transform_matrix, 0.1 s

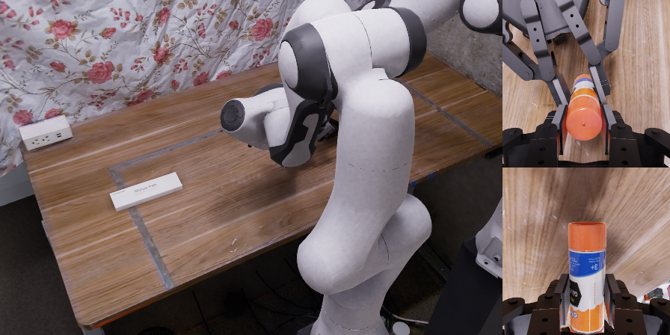R 499 33 95, -23 65 -73, -94 -34 -1, 25. L 483 78 124, 25 -66 -71, -96 -10 -25, 25. Camera -398 695 1032, 64 -36 -68, -49 -87 -1
right matrix: 0.248 -0.942 -0.226 0.499 -0.682 -0.335 0.650 0.033 -0.688 -0.007 -0.726 0.095; gripper: 0.025
left matrix: -0.092 -0.964 0.251 0.483 -0.746 -0.100 -0.658 0.078 0.660 -0.248 -0.710 0.124; gripper: 0.025

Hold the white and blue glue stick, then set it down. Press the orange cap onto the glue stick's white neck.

right matrix: 0.247 -0.938 -0.242 0.494 -0.660 -0.346 0.667 0.040 -0.709 -0.004 -0.705 0.101; gripper: 0.000
left matrix: -0.092 -0.967 0.240 0.481 -0.748 -0.092 -0.657 0.078 0.657 -0.239 -0.715 0.123; gripper: 0.000
